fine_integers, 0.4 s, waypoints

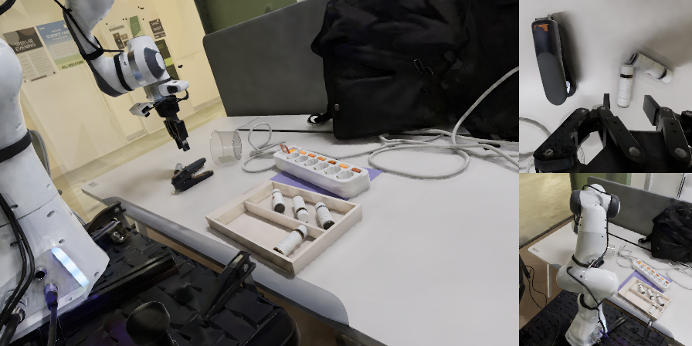R 485 381 91, 0 -2 -100, 21 98 -2, 50. Camera -19 -620 373, 56 73 -38, 68 -67 -29
48456,38080,9063,-3306,-31218,243,4980

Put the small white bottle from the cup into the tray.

49069,38696,1406,-3540,-31191,-21,4976
